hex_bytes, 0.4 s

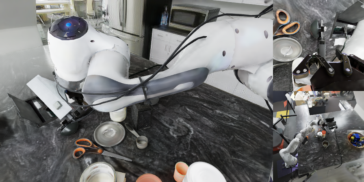R -205 377 440, -24 89 40, -74 -43 52, 59. Camera 489, 3 58 81, 100 -5 0

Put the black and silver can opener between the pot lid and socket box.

80080A6E67EE80B805595
